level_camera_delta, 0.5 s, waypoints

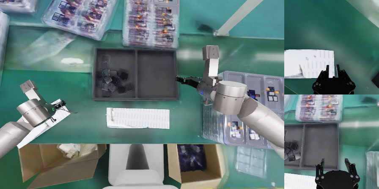R 227 572 172, -14 87 47, 99 14 3, 68. L -403 717 49, -19 96 18, 79 4 61, 25. Camera 751, 5 99 16, 100 -5 0

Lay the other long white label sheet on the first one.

R500500500500500500502 L500524499500500500499
